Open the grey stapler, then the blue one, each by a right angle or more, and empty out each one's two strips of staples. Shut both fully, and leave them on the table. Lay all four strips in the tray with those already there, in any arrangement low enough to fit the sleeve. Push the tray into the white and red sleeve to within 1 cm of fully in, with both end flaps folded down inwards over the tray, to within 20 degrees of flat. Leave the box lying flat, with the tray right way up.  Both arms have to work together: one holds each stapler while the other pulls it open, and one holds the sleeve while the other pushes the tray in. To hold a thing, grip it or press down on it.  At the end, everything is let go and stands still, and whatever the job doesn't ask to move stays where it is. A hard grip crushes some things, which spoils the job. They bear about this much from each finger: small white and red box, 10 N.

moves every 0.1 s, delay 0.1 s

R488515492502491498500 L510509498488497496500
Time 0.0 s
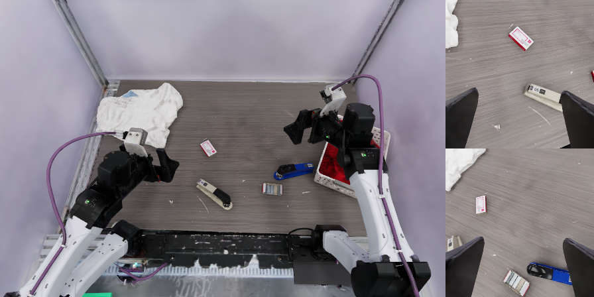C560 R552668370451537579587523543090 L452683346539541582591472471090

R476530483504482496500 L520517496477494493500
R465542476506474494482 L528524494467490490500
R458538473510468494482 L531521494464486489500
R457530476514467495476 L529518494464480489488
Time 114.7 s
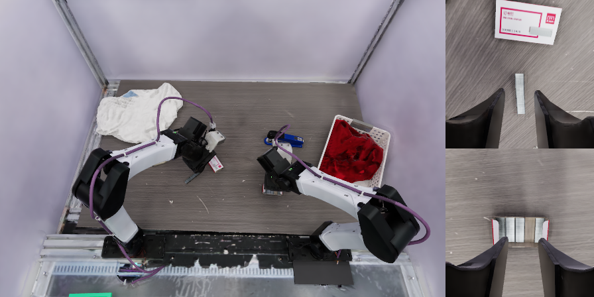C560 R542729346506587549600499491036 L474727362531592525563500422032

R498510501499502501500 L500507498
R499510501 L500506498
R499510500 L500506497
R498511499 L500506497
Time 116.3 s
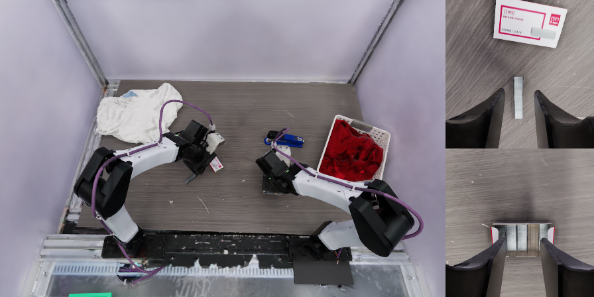C560 R542733347506587548599499489044 L474730362529592526565501424032

L497514503
L499510505
L500508505
L500507505
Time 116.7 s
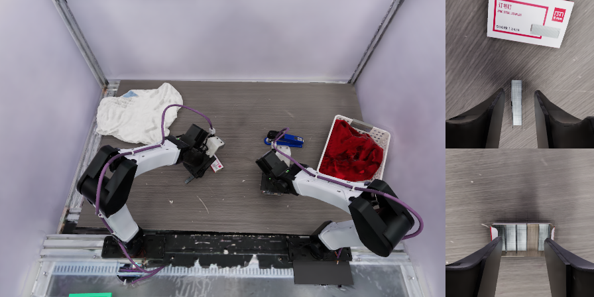C560 R542734346506587548599499489050 L474735361529592525565500424032

L500508504
R499499501 L499507504
R499499501 L499505504
R499498501 L499502504
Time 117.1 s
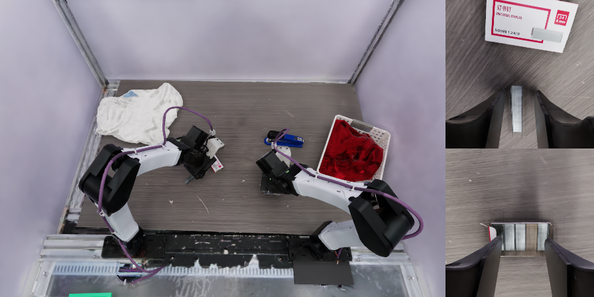C560 R542734346506588548599499489050 L474736361529592526565500424032

R499499500 L499502503
L498502502
L498502502
L498502501
L498502501
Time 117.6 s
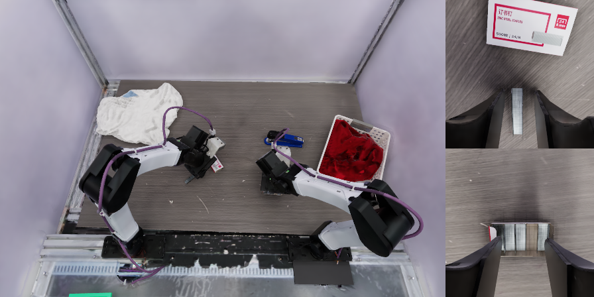C560 R542734346506588548599499489050 L475736362530592526565501424032

L498502500
L498502500
L498502500
L498502500
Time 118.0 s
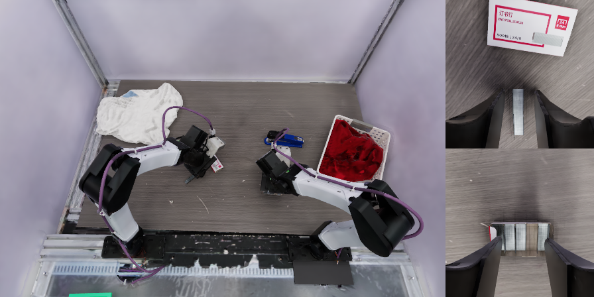C560 R542734346506587548599499490050 L475736362531592526565500424032

L498502500
L498502499
R500500500500501500490 L498502499499499500477
R500500500500500500490 L498502499499499500477
